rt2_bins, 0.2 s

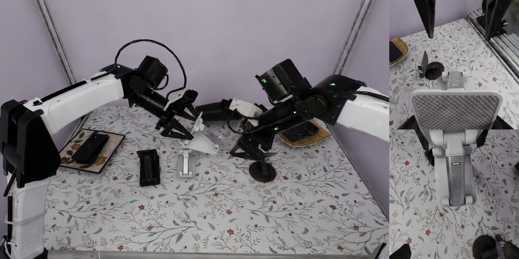R 273 -100 258, 34 54 -77, 92 -37 14, 94. L 322 24 256, -21 -84 -51, -94 31 -12, 65. Camera -172 1 668, 76 3 -65, 3 -100 -1

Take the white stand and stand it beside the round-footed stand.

0 129 128 127 128 129 128 1 128 128 128 128 129 127 191
